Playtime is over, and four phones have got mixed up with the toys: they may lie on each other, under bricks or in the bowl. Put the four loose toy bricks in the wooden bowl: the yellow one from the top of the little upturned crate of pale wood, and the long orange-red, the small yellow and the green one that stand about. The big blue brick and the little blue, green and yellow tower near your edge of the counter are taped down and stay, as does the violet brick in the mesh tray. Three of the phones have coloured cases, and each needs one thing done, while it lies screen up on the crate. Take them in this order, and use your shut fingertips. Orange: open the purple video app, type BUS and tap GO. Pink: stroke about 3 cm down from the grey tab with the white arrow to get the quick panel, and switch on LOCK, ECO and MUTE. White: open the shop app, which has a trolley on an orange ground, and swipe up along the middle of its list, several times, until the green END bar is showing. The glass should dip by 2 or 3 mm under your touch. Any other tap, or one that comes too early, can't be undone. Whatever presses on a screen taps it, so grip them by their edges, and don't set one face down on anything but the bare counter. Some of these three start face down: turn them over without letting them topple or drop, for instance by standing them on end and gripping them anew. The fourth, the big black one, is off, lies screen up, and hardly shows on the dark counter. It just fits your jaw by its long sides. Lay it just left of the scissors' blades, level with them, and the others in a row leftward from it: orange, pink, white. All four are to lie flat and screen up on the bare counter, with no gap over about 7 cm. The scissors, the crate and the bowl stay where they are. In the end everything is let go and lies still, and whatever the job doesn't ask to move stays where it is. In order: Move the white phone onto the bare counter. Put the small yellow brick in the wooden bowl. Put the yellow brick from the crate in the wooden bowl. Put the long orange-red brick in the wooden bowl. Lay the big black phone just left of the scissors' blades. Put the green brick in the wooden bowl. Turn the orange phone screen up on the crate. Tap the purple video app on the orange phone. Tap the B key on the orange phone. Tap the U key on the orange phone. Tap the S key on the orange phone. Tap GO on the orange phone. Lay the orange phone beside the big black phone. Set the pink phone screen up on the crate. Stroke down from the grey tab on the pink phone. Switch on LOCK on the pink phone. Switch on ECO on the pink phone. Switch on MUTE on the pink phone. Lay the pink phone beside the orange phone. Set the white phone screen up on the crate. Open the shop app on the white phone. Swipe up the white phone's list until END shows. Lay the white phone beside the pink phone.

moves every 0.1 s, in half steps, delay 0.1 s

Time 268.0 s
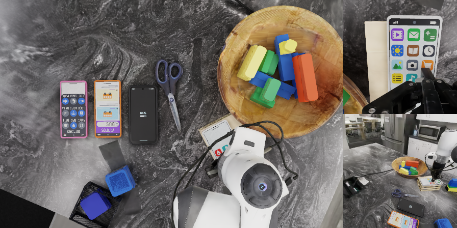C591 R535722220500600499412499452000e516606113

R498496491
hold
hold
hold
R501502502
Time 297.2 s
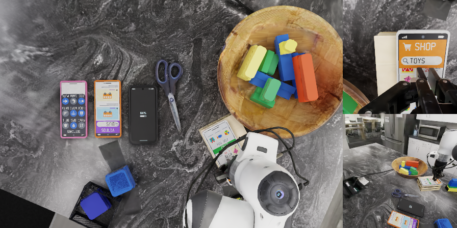C591 R541721218498600499411498454017e517606111

R494498513499500496540
R493504515499500496540
R492506519499500496540
R492508520499502498537
R491510522499502498528
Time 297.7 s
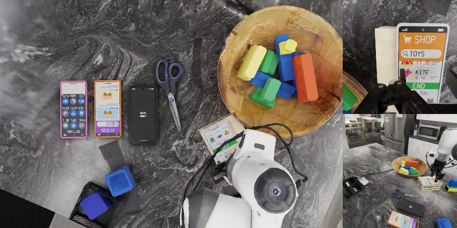C591 R539720220499600500412499452065e517606112

R494510521499502498518
R495508517499502498508
R498506514
R499506510
R500504506
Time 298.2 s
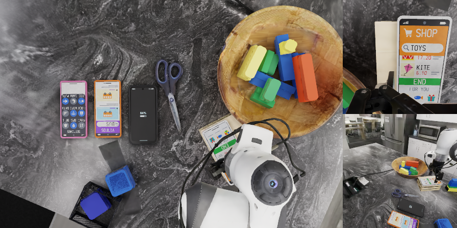C591 R539721222499600499412499452088e518606115

R498504506
R498504506
R501504504
R503504505
R505502504
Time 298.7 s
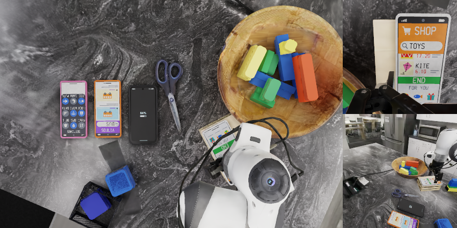C591 R538721222499600499412499453088e518606115

R506502502
R508500502
R506500500
R506500500
R504500499
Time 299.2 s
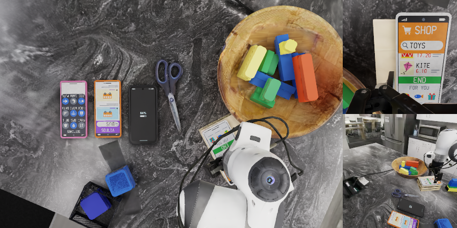C591 R538722223499600499412499453088e518606116

hold
hold
hold
hold
hold
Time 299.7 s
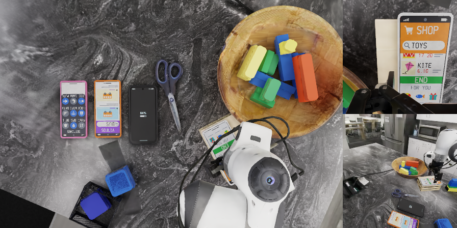C591 R538721223500600499412499453088e518606116

R502512499
R502522501
R502522499
R502524499
R502522499
R502522501
R502516499
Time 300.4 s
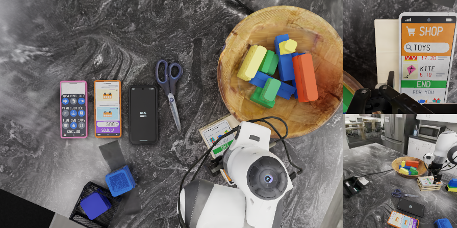C591 R539725223500600499412500453088e518606118

R501518498
R501518498
R499520498
R499516498
R501510498
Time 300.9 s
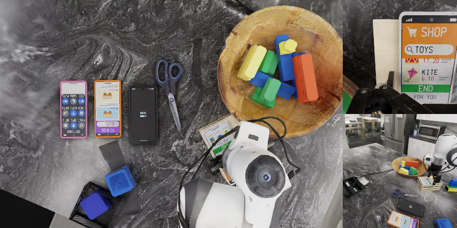C591 R539728223500600499412500453088e518606120

R501506498
hold
hold
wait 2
R501502498500502500460
R501500498500502500460
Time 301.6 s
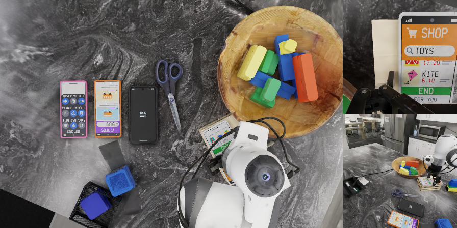C591 R539729223500600499412500453087e519606120

R500500500500502500460
R500500500500500500460
R500500500500500500460
R500500500500500500460
hold
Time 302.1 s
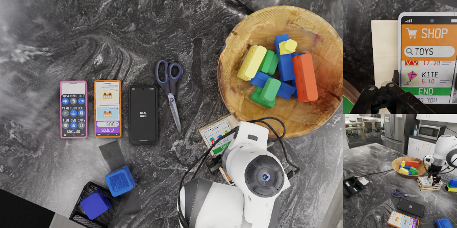C591 R539729223500600499412500453076e518606120

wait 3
R500492500
R500486500
R481470507500504500490
R462454516500508500490
R436456526500514500490
R413462532500516500490
R400472532499518502490
R417480525497514503490
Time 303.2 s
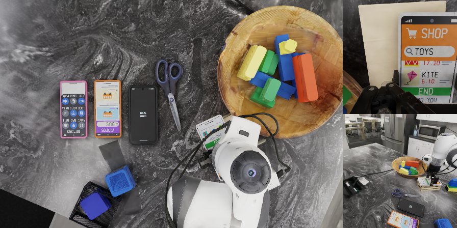C591 R532726227501600501409502459076e517606120

R417486527497514503490
R415490533494516505490
R405494538494520505490
R417494533494516505490
R415494533494516505490
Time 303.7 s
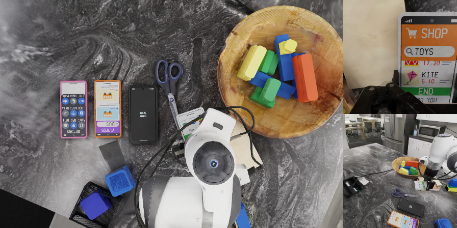C591 R517725232502600502405503469076e516606123

R412494534494516505490
R405492538494518505490
R419492532494514505490
R415494531494514505490
R413496530495514503490
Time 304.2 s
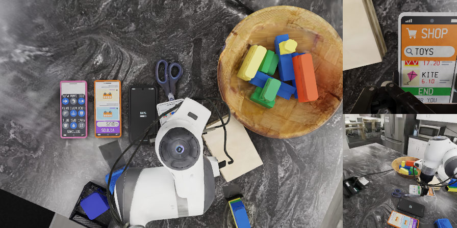C591 R503726238501600502402502479076e515607130

R404498534493514502490
R418496527493512502490
R419500526494510500490
R417502525494510500490
R406504526494510500490
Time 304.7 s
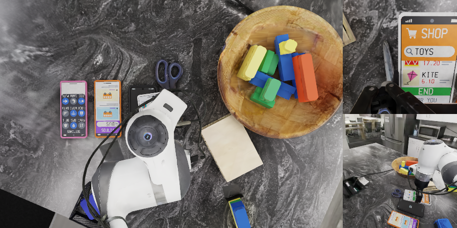C591 R488727243500600501401500487076e514608137

R421502520494506500490
R419504519494506500490
R416506521494506498490
R406508520494506498490
R419504517494504498490
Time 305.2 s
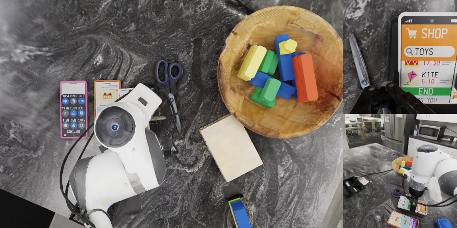C591 R474729246500600501400500492076e512611144

R418506517494504498490
R415506518494506498490
R408508520494506498490
R420504515494504498490
R418506515494504498490
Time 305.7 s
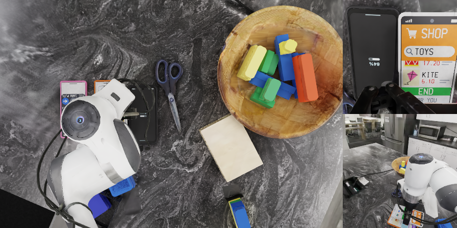C591 R458732249499600501400499495076e509614152

R416506516494506498490
R407508518494506498490
R421504514494504498490
R417506512494502498490
R415504510495502496490
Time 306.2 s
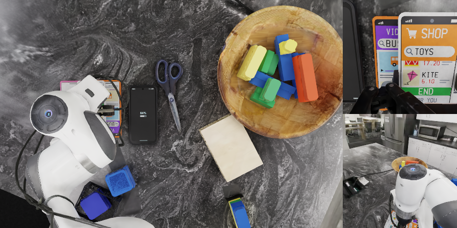C591 R444735251499600501400499498076e505619160

R414504509495502496490
R406504505
R403504504
R411502504
R413502505
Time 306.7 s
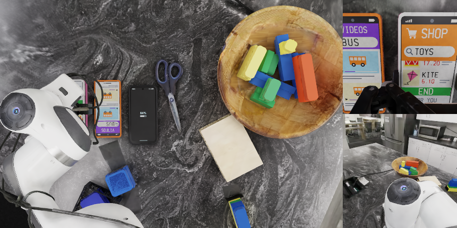C591 R428738252499600501400499499076e499624166

R415500504
R419500505
R425498505
R446496505
R455494505
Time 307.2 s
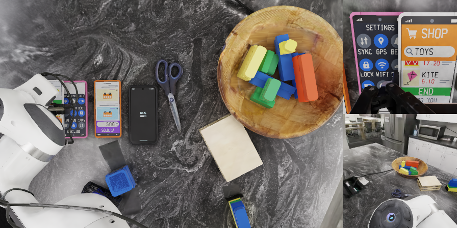C591 R413740252498600500400498499076e492631170

R461492503
R470490503
R472494502
R477498501
R479500500
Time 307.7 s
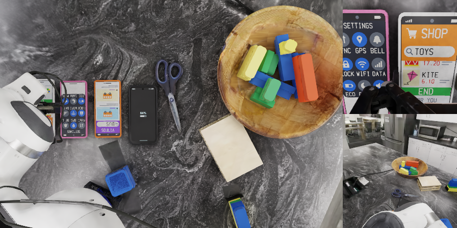C591 R407741253498600500400498499076e489634172

R486502498
R490504497
R494506498
R496504499
R496498499
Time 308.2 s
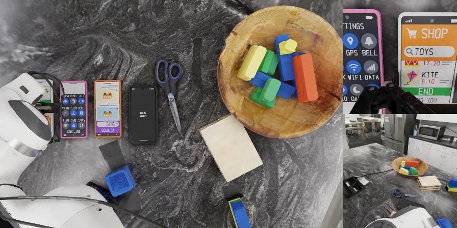C591 R406743252499600499400499500076e488636173

R494494500
R494490500
R494488500
R494488500
R496490499
